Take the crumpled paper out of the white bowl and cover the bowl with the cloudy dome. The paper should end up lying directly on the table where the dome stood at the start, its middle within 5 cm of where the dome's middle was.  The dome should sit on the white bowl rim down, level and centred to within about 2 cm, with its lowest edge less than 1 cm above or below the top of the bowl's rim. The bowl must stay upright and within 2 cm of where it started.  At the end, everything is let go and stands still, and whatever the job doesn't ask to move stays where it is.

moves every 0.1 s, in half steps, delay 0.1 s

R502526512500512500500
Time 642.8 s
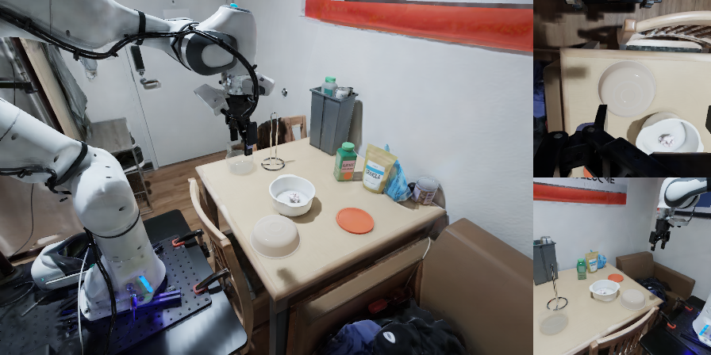C535 R481602424497600502450497586088e384518357

R505552524500524500500
R507576535500534500500
R506590544498540500500
R508584541498538502500
R510584541498540502500
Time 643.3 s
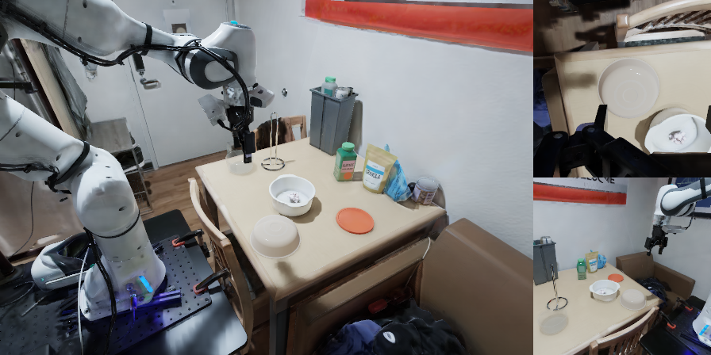C535 R481612428498600502463497593088e387517359

R514584541498542500500
R513578537498540500500
R511582539498540500500
R512584541500542502500
R511578539500540502500
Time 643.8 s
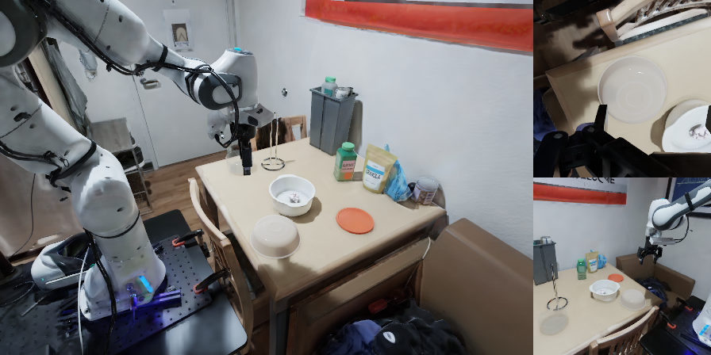C535 R483627435499600501485498599088e395515367

R512582541500540502500
R512586543500542502500
R511580539500540502500
R510584541498540502500
R512588543498542502500
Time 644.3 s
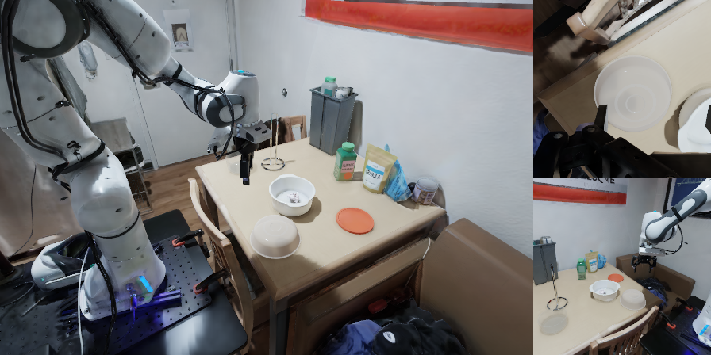C535 R484641442499600502509498600088e406514376

R514580541498538502500
R516584542498538500500
R520586544498540500500
R520580544498538500500
R520584546498538502500
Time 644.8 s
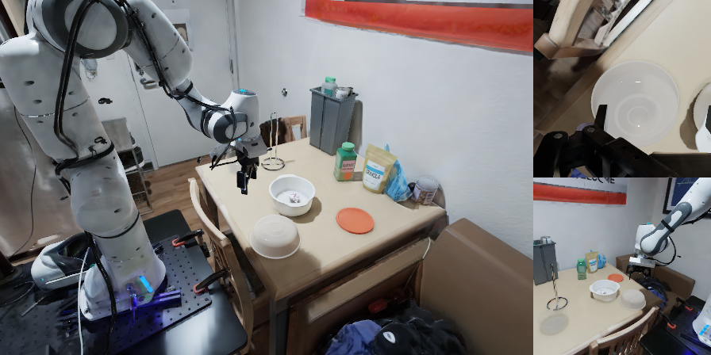C535 R484656448500600502532499595088e419515384

R521586550498540502500
R519582548498538502500
R517586552498538500500
R517586550498538500500
R519582548498536500500
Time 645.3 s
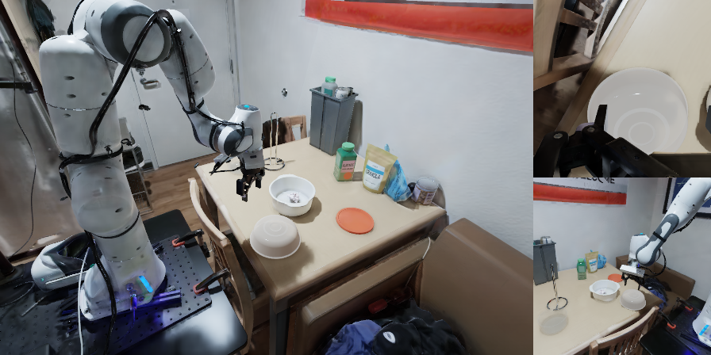C535 R485670454500600501554499584088e433521393

R517562536498526500500
R519554532498522500500
R518544528500520498500
R518540526500520498500
R513536524500518498500
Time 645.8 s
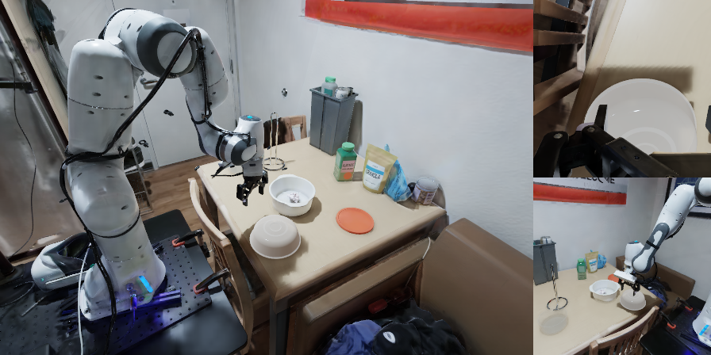C535 R486681459499600501566500575088e441527401

R513532520498514498500
R513530518498512498500
R513526518498512498500
R513526518500510498500
R512524516500510498500
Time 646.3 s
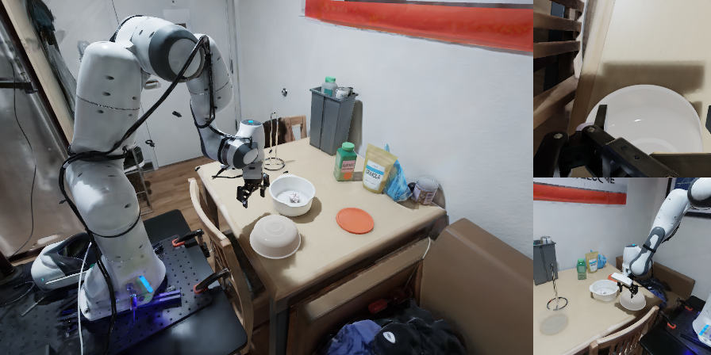C535 R487685462499600500572501570088e444530405

R512520514500508498500
R512516511500506498500
R512510511
R511508509
R509506509
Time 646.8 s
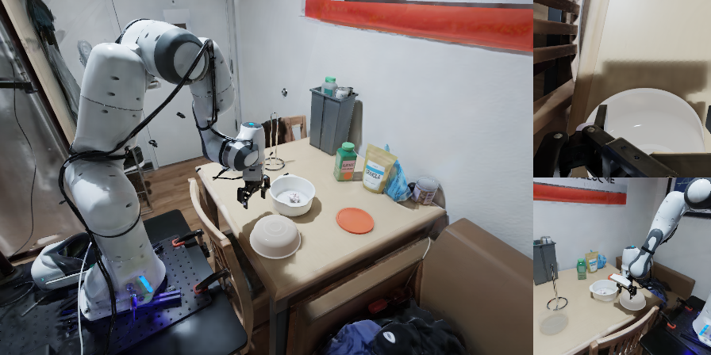C535 R487688463499600500574500567088e445532407

R509506509
R507506507
R505504503
R502502502
hold
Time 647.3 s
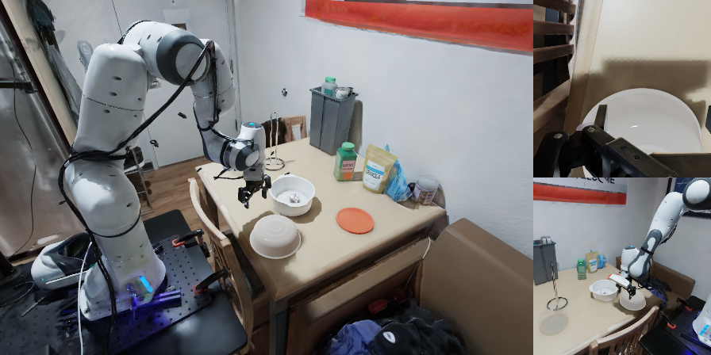C535 R488688464500600500575500567088e445533408

hold
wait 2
R500524498
R502552498
R502580498
R502600498
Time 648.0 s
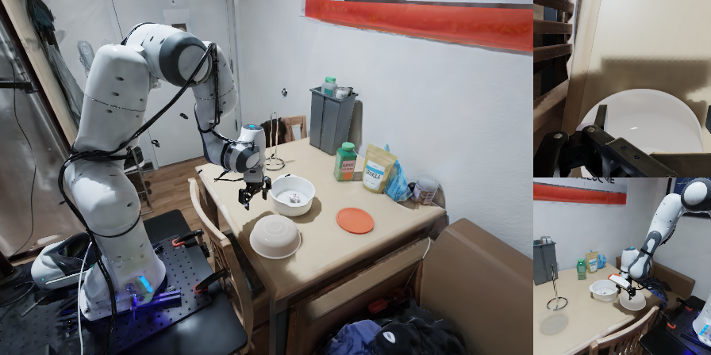C535 R488691463500600500575499567088e447535409

R502594502
R508594501
R514592498
R524568487
R535546475
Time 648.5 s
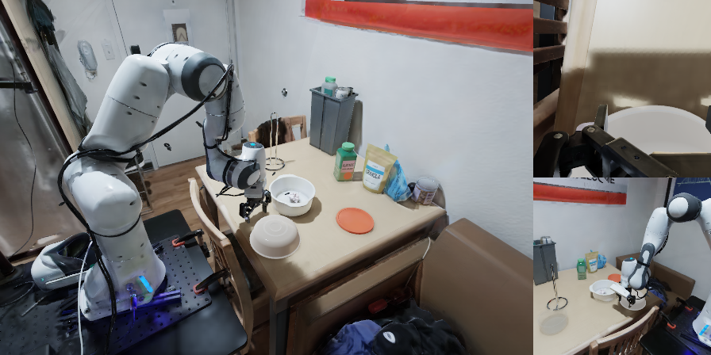C535 R489708462500600500575500566088e454545417

R542524466
R547506461
R550498453
R553498444
R554498440
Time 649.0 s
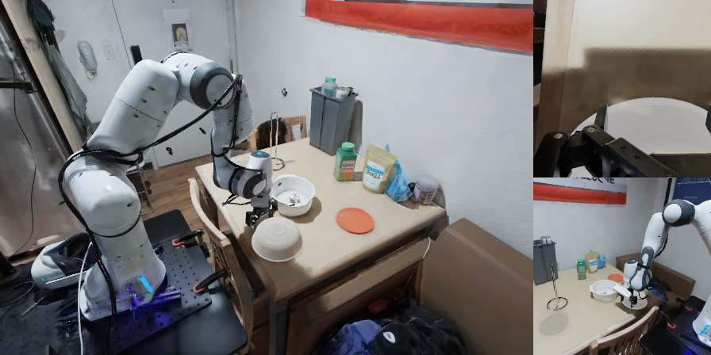C535 R496713455501600499576500565088e459549416

R554498438
R554498440500494502500
R554498440500494502500
R552498440500494502500
R552500440500494502500
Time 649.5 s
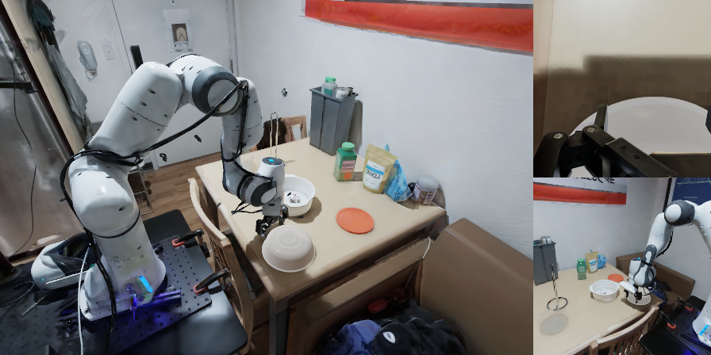C535 R507712444501600500576499565088e464550409

R550500439501494504500
R550502439501494504500
R534502457501494504500
R529502462501494504500
R524502468501494506500
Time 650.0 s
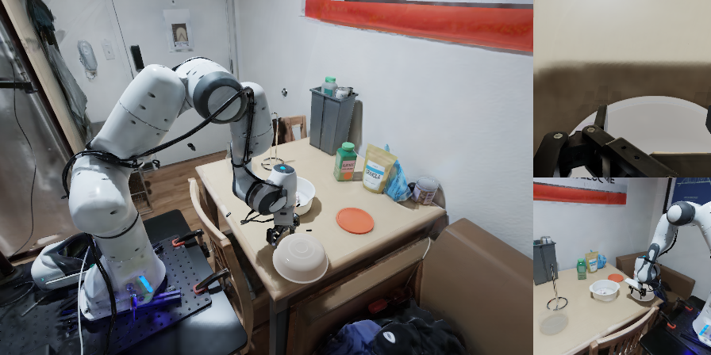C535 R516712433502600500576498565088e468550402

R522500471501494506500
R517500477501496506500
R515500480501496506500
R512500482499494506500
R510500484499494506500
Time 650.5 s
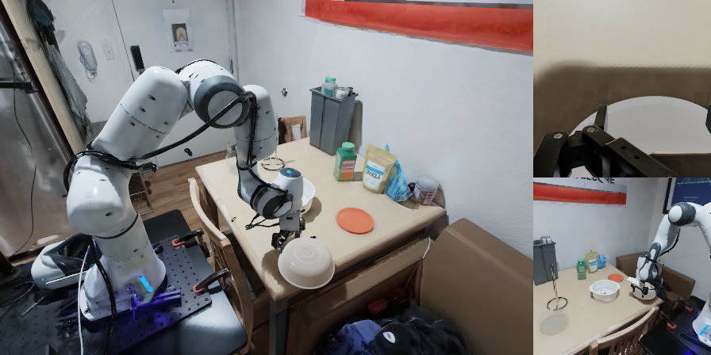C535 R521712428502600500576498565088e470551399

R510500484501494506500
R510500483501494504500
R510502483501496504500
R508502483501496506500
R505502489501494506500
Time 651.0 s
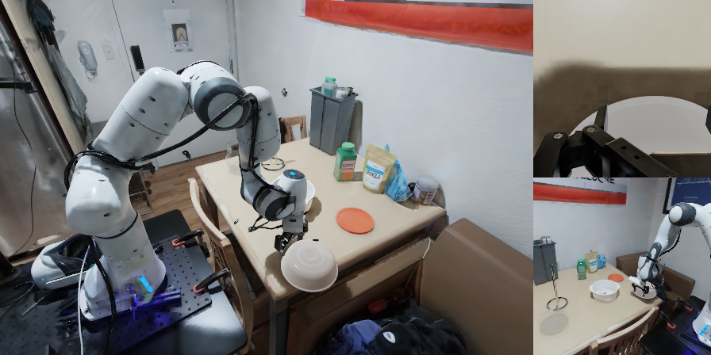C535 R523712425502600500576498565088e471551397

R501500492501494506500
R497500496501494506500
R496500499501496506500
R496500499501496506500
R496500499501496506500
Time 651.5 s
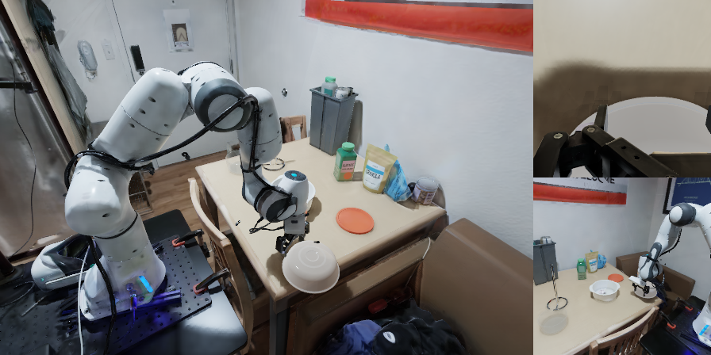C535 R524712424502600500576499565088e472551396

hold
hold
hold
hold
hold
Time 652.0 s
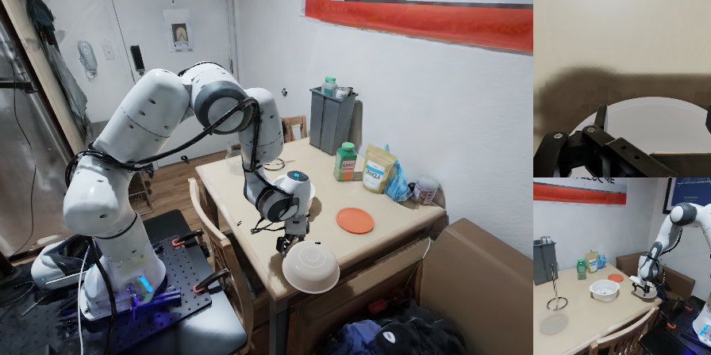C535 R524712424500600500575500567088e472551395

hold
R495474507500494500500
R489448512500488498500
R483408521500478498500
R475370526498470498500
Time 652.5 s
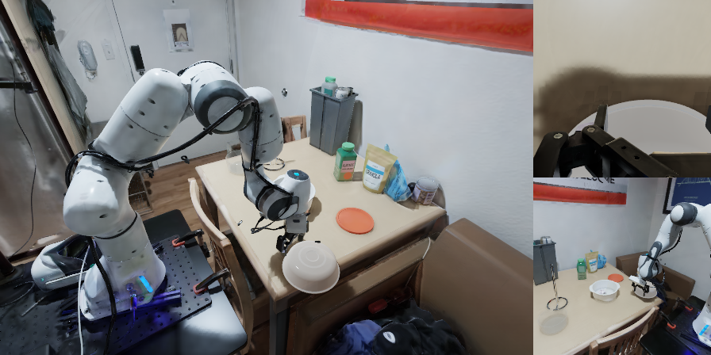C535 R524711426500600501572500569088e471550395

R472352544498462500500
R470350559498458498500
R477382568498462498500
R482418571498466498500
R490450572498470498500
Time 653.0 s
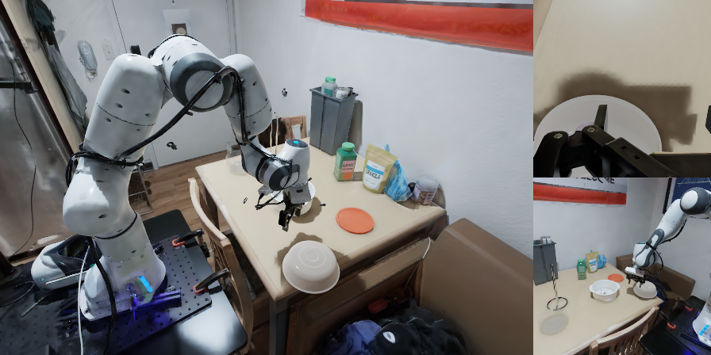C535 R522689439500600501554499584088e461538393

R500474577498472498500
R509486583498472498500
R516494589496474499500
R521500594496474499500
R525506595498474498500
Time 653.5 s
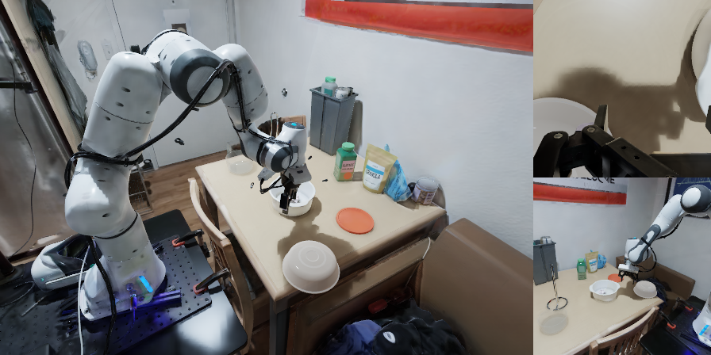C535 R522683455499600501539499592088e459538397

R528508597498474498500
R529508595498474498500
R529508595495474497500
R530508597495474497500
R524508569497482496500
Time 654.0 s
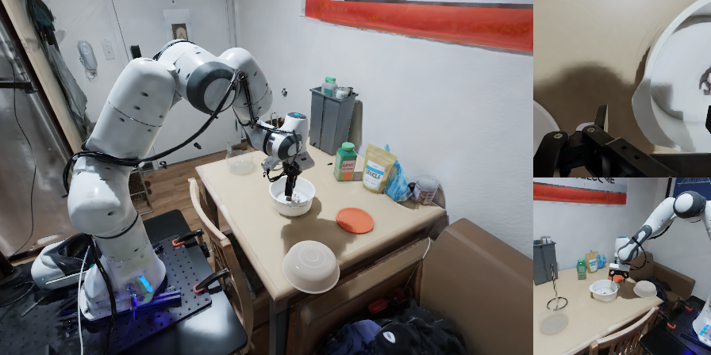C535 R524682473498600501523499597088e462544404

R524508571497482496500
R527508575497480496500
R527506581497478496500
R524506569497482496500
R523508563495484497500
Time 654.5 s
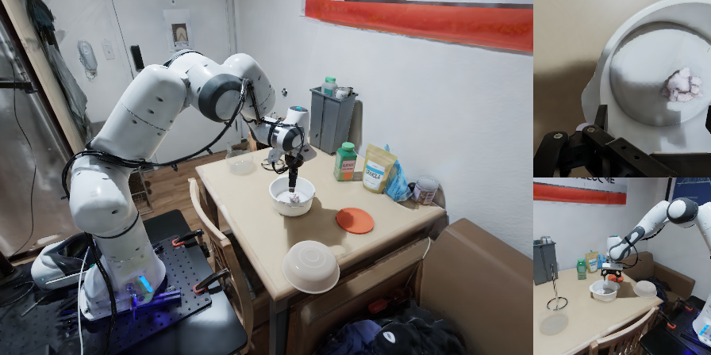C535 R527682487498600502512498599088e464551409

R522508554495486495500
R523506549497488494500
R520506546497488494500
R517506538497490494500
R517506532495490495500
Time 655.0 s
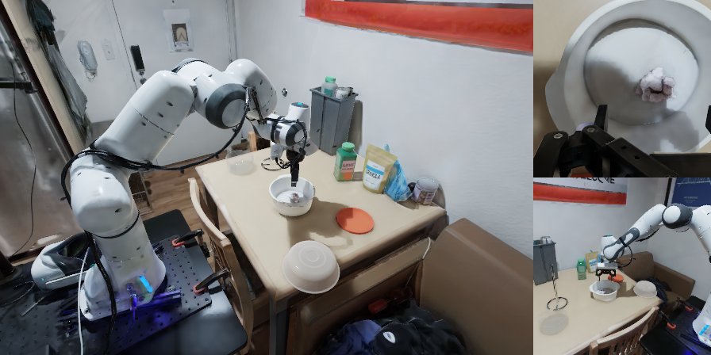C535 R528682496498600502504498600088e466556414

R514504528495492497500
R514504526497492496500
R514504526497492494500
R512504527497494494500
R509504521497494494500
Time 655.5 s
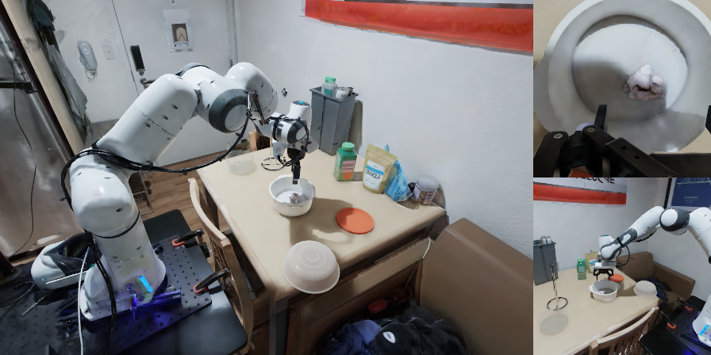C535 R530682500498600502500498600088e466560416

R508504515497496494500
R509504509495496495500
R509504505495498495500
R509502505495498495500
R507502505497498494500
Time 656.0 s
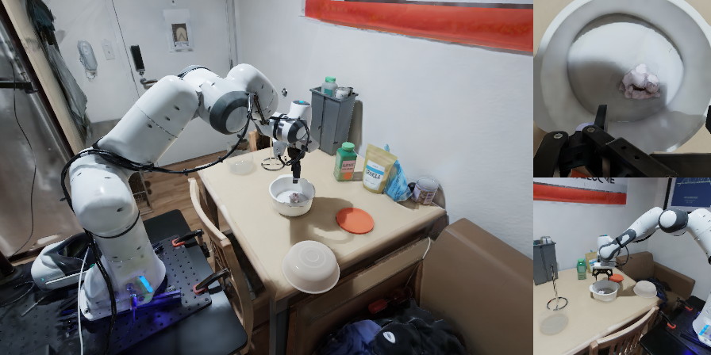C535 R530682501498600501499499600088e466561417

R505502505
R505502503
R504502501
R504502499
hold
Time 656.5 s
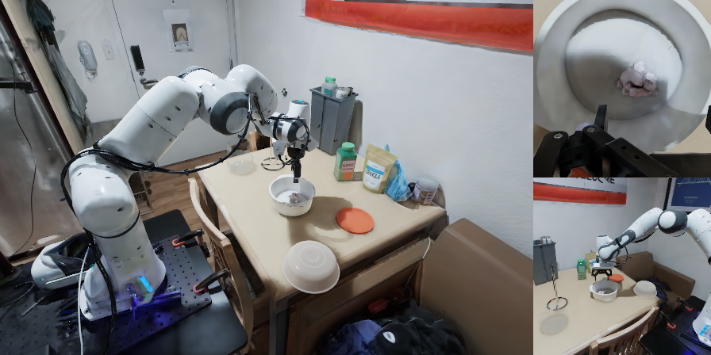C535 R530683502499600500497500600088e466562417

hold
hold
hold
hold
R500516498500484500492
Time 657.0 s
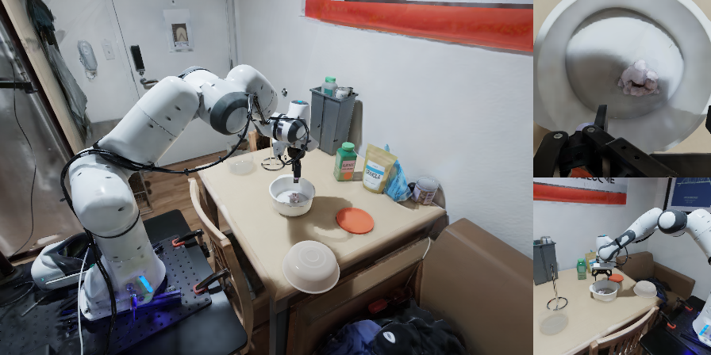C535 R531683502500600500498500600088e466562418

R501534496500468500492
R499552496500454500494
R502562498502446502500
R502566502504442501500
R505566505506442503500
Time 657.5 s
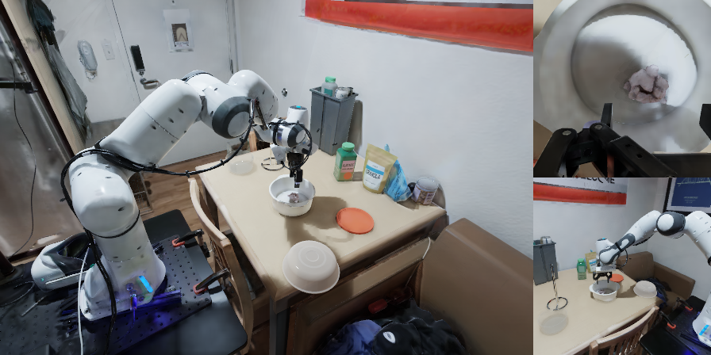C535 R530690500501600497479503598080e467565418

R505564507506442503500
R505560509508442503500
R506560511508456503500
R506556513508472503500
R504548514508484503500
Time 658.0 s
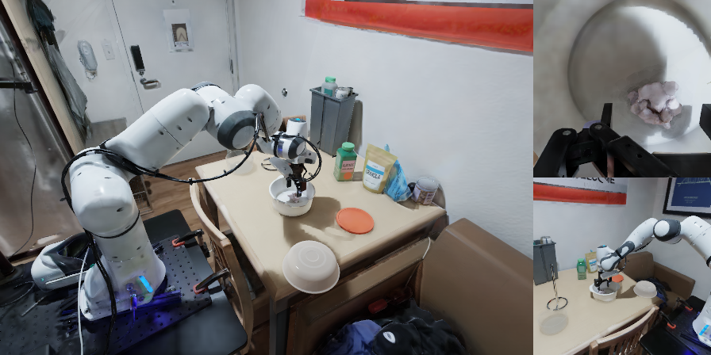C535 R531702498501600496450504587080e470573419

R504532516508490503500
R504526516508492501500
R506520515508492501500
R504520514508492501500
R504520514506494501500
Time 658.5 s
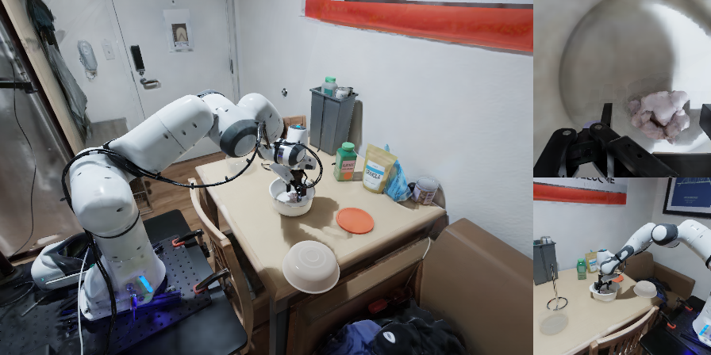C535 R531708499500600497448503585080e471578420

R504520514506494501500
R504522514506494501500
R502520514506494499500
R502514514506492499500
R504508514506492499500
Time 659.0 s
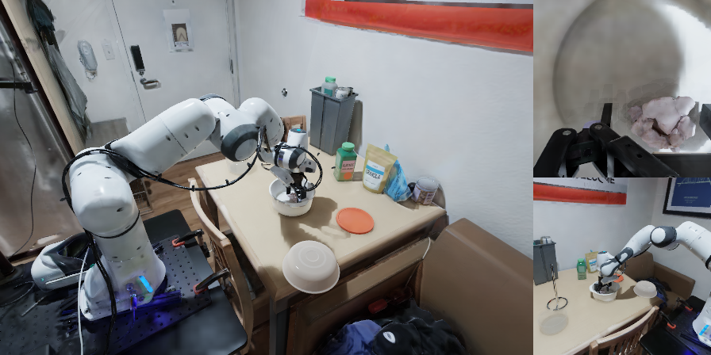C535 R531712499499600497448502585080e472581420

R504502512506494499500
R506500511506494499500
R503500510506494499500
R503500510506494499500
R503500508506494501500
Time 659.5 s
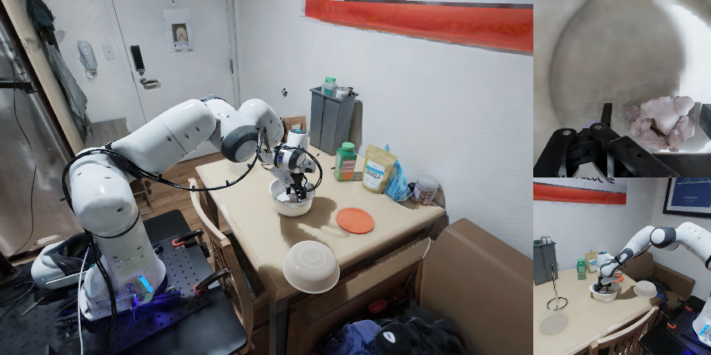C535 R531712500500600498447502585080e472582420

R501502504
hold
hold
R496498501
R494498503
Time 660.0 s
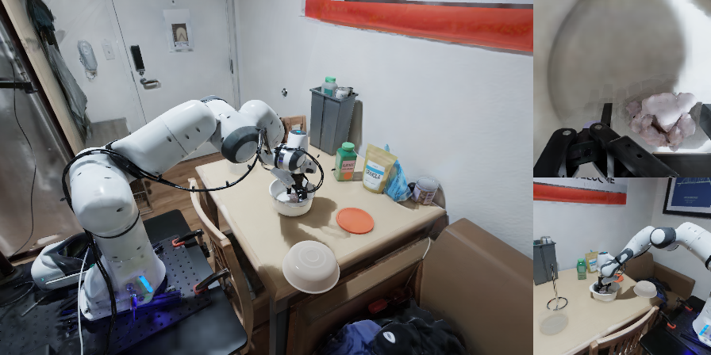C535 R532713500501600500445501583080e472582420

R494498503
R494498503
hold
hold
hold
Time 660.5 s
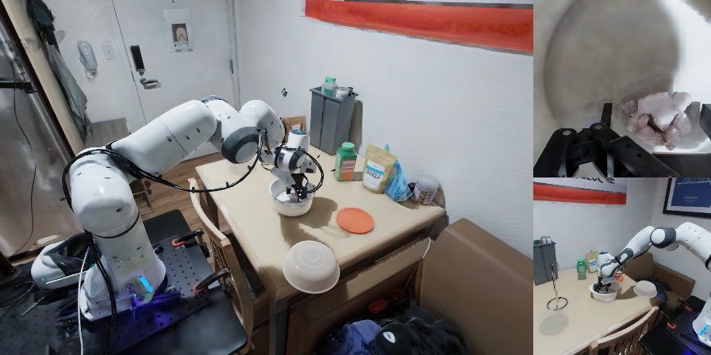C535 R531712501500600501445499584080e472582420

hold
hold
R499500496498500500460
R499500496498500500460
R499500496498500500460
R499500496498500500460
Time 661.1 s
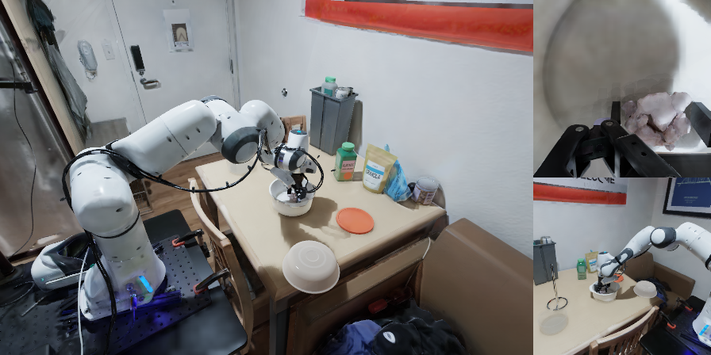C535 R531712501500600501445499584062e472582420

R499500496498500500460
R499500496498500500460
R499500496498500500460
R499500496498500500460
hold
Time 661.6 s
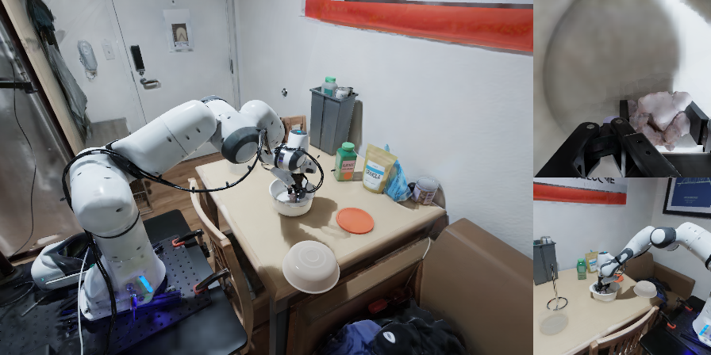C535 R531712500499600500445499584054e472582420

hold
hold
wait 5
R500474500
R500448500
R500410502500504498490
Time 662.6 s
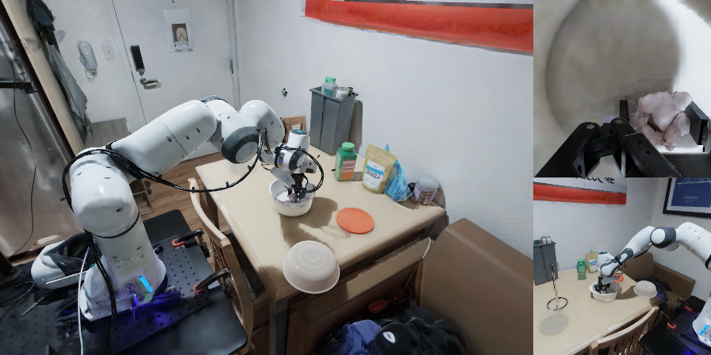C535 R531712500499600500445500584054e472581419

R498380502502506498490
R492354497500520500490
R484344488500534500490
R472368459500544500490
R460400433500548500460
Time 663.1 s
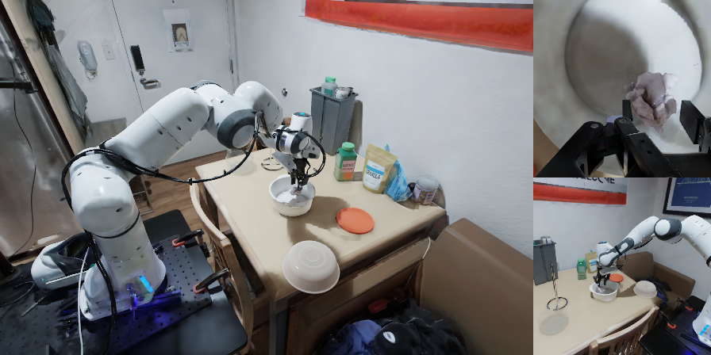C535 R533692502500600500453500588044e470570418

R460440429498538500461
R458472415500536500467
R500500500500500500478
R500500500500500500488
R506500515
